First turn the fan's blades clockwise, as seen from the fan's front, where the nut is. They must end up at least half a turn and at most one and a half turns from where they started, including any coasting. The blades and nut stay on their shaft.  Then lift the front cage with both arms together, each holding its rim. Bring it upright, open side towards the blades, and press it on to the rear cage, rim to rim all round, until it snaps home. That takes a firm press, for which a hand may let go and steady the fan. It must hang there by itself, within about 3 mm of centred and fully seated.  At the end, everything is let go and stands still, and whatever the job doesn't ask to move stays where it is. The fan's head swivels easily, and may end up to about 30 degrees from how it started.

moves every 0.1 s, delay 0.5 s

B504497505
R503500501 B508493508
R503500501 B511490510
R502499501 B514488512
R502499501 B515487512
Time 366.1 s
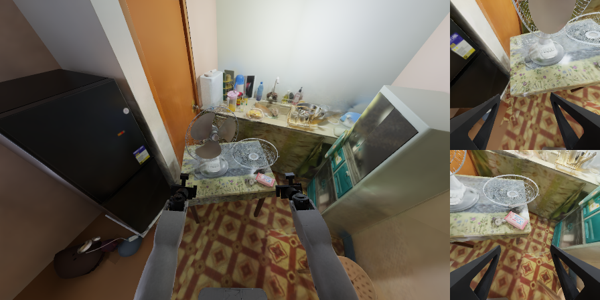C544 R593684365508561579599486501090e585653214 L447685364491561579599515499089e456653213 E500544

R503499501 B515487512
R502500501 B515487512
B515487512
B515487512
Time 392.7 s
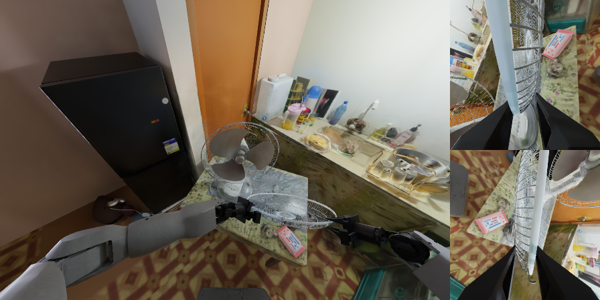C544 R604657311453574548494444582034e656597181 L534678332576560527482558421036e399620268 E500544

R477467520496502500490e512496538 L476469528499497498490
R480470519498502501490e510497533 L479472526500497498490
R482470521499501501490 L479470529500497498490
R487476518500502501490 L485475528502497499490
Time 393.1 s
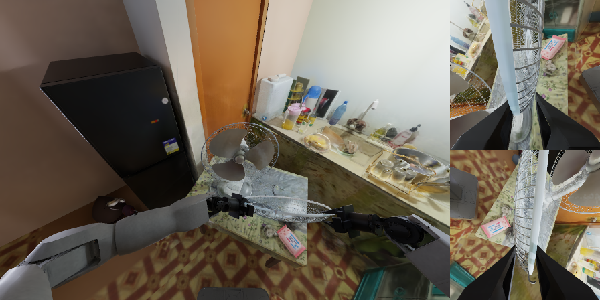C544 R596648314455579541494452587034e657599189 L527672333577561521483550415036e394616267 E500544

R486476518500502500490 L482474527501496498490e494497496
R488478517500501500490 L486477526503496498490e497500496
R489480516500501500490 L488479525503496498490
R491482514499501500490 L484477525500496498490
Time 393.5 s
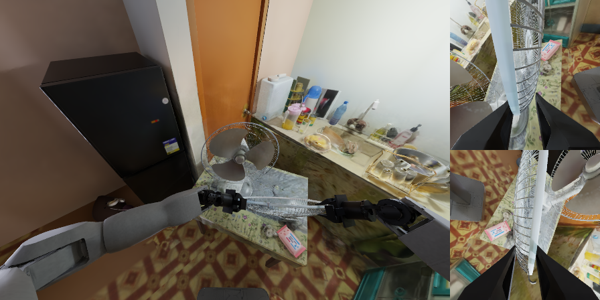C544 R590642317455583534494460591034e661597200 L520668334577562515483542411036e390613266 E500544

R489482514499502500490 L485477526502497499490
R492483515 L490479525505497499490
R494483516502502500490 L486476528503496498490
R492484515500502500490 L487478526503497499490
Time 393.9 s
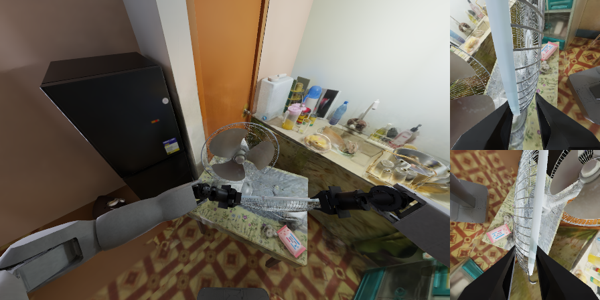C544 R585637320457586528493465594034e664593211 L516665335578562511484537408036e388611265 E500544

R492484515 L490481525504497499490
R493483516501502500490 L491479526505496499490
R492484516500502500490 L483476527501496498490
R490483516500502501490 L484478526502497499490
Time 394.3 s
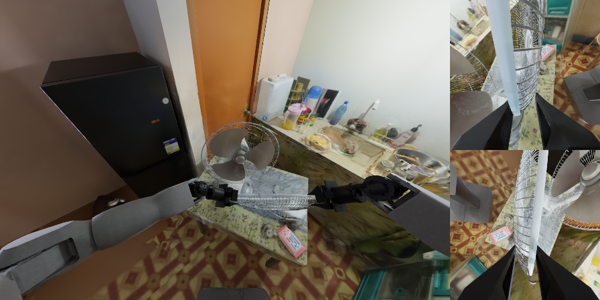C544 R582634322457587525493469595034e665592217 L514664336579561508484533407036e387610265 E500544

R491484517501502501490 L489479526505497499490
R491485517501502500490 L485476529503496499490
R488484516499502500490 L485479527503496499490
R488483517500501500490 L486479526503496499490
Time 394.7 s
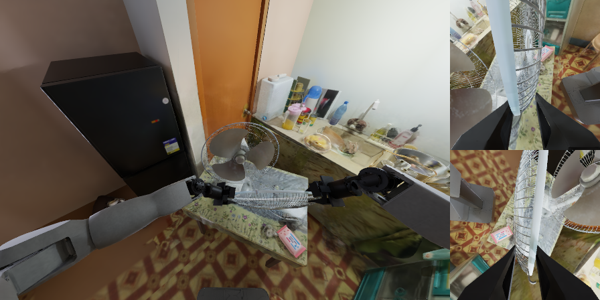C544 R579631324459589520492474596034e664593224 L511663336579561505485528405036e386609265 E500544

R488482519500501500490 L481477529501496499490
R487483519499502500490 L484479528502496499490
R480479524497501500490 L480476529501496499490
R483481522498502500490 L481477528502496499490
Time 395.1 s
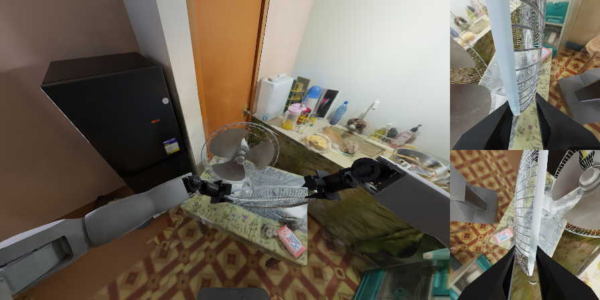C544 R575628326459590516492479597034e661596232 L507661337580560502485524404036e385607265 E500544

R477477526496501499490e483501547 L478476530500496498490
R474475531495501499490e480494555 L474475533498496498490
R478477529495501499490e484489549 L478476531499496498490
R474474534495500498490e480485557 L477474532499495498490e499499500
